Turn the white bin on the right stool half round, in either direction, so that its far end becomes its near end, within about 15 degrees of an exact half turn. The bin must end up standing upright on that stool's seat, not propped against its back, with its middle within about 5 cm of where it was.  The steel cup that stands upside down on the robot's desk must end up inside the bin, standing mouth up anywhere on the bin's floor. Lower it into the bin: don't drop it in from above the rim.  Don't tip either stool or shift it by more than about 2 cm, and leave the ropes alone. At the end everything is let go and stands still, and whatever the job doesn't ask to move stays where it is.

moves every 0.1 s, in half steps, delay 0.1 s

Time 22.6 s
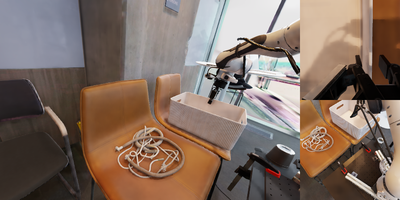C524 R616581442479598493561518577035e636479332

R542378484499480506540
R552376466498466511532
R557406444499454515522
R556440428497448517513
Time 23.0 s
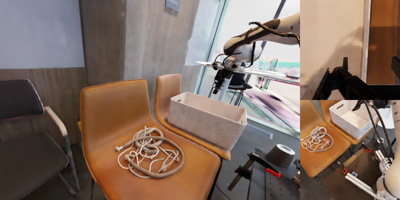C524 R619561442474596491554522581077e640471331

R547474416497444519500
R540494409497444519500
R535504406497444519500
R532506402497444519500
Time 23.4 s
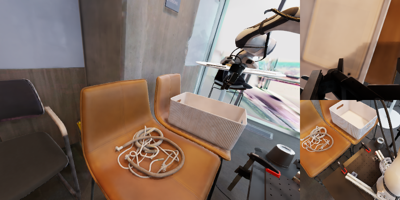C524 R626554434466592483530528591085e646463329

R534504402498444521500
R536502401500444520500
R538502403500444520500
R538502403500444520500
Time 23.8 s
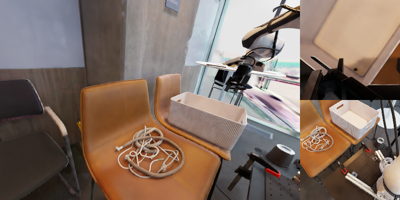C524 R630553423460588473502531595085e650459327

R538504403498444521500
R538506403498444521500
R539508405500444520500
R539512405500444520500
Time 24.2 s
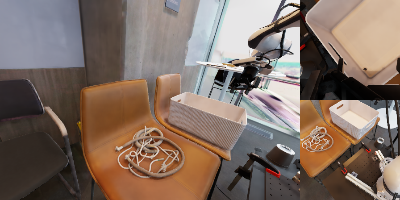C524 R634551411458582461473530592085e654456326

R539514405500444520500
R541516407500446520500
R541520407500446520500
R543522406500446520500
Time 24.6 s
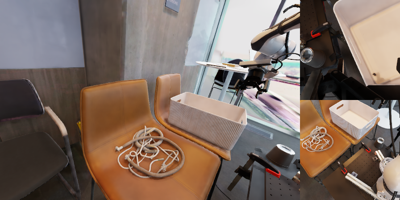C524 R638551402459577451451526583085e656454325

R542526409498444521500
R542528409498444521500
R542532411498444521500
R542534411500444522500
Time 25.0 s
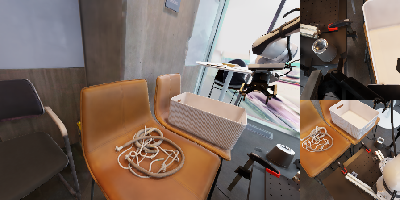C524 R643553390465571439426519565085e657454324

R544538412500444522500
R544538410498444523500
R547542407498448521500
R549546405499452518500
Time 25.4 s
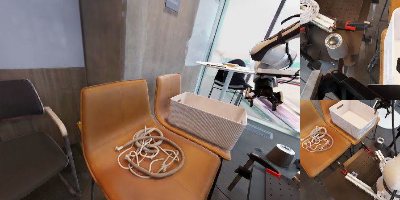C524 R648558380473567431411509544085e658453324

R547544414501458516500
R542544423502468510500
R538542434505478505500
R533538441507484503500
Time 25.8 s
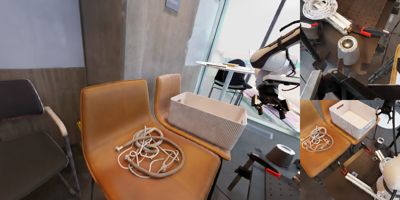C524 R653563370479563425404502528085e658452323

R531534447506488501500
R528530454506488501500
R527526460506490499500
R526524465506490499500
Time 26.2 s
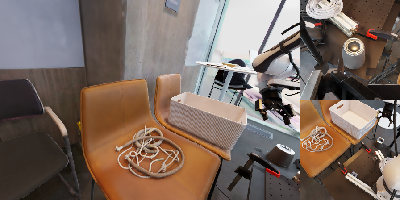C524 R655566365480562424403500526085e658451322

R524524467506490499500
R525524469506490499500
R527526468506490499500
R523522473506490497500
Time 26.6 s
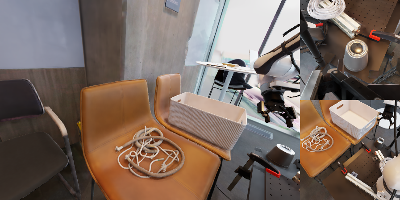C524 R656567362480562424403499525085e659450322

R522520475506490497500
R519516480507492497500
R519516482507492497500
R517514484507492497500
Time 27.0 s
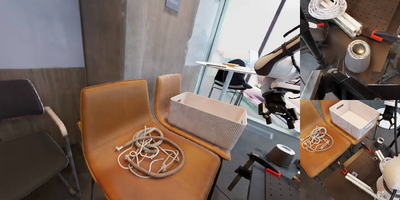C524 R657568361481562424403499524085e659449321

R517514484506492497500
R513512485504492499500
R508508488502494500500
R503506493
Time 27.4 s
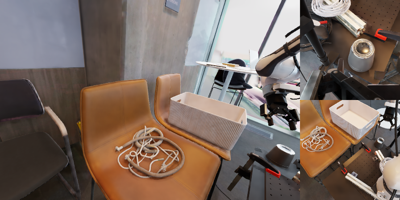C524 R659569359483564425402499522085e659448320

hold
hold
hold
hold
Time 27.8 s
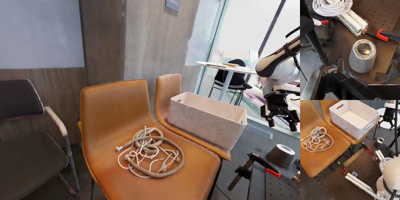C524 R659570358484564425402499520085e659447320

R502500502
R502500502
R502500502
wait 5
R498528500490500502500
R496558501478500504500
R495576495465500507500
R492588491455500511500
R489588486452502513500
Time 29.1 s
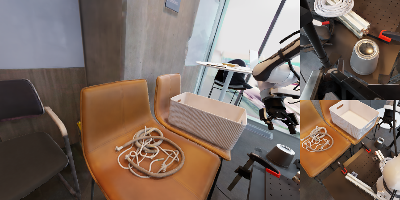C524 R659573357485560422402501520085e658452323

R484582481450504514500
R478566472450506516500
R473552466452508515500
R474534479466508513500
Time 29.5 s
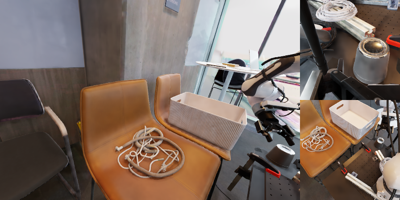C524 R659586351485537408402502517085e659472334

R474522481478508510500
R474510483485508509500
R474502481489508508500
R474498481491508508500
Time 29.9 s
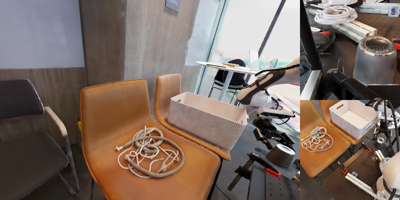C524 R658590346484527405401502517085e659482337

R475500478493508507500
R475500474493510507500
R475502474493510507500
R475502474495508507500
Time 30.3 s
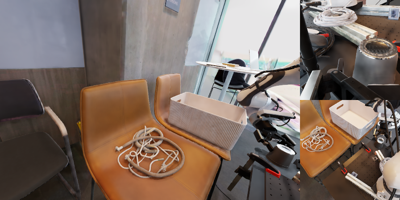C524 R657591343484524404401502517085e659482337

R475502476495508507500
R476502482497508507500
R477502488499508504500
R478502494501508504500
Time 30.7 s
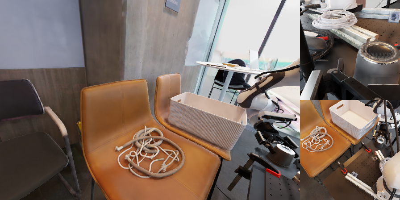C524 R657591341484521404401501517085e659482337

R479502496501508504500
R479502496501508504500
R479502496501508504500
R483500497501508504500
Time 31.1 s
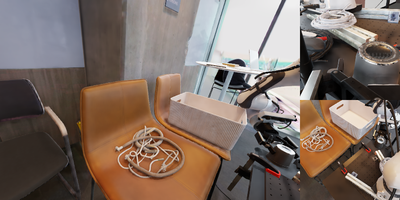C524 R656591340483521404402501518085e659482337

R489498498500506502500
R494498499
R498496500
hold
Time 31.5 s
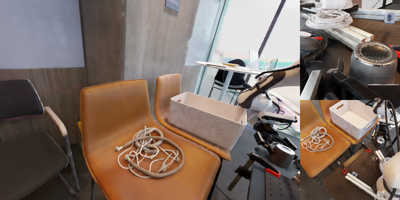C524 R654591340480521404402499520085e660482337

hold
hold
hold
hold
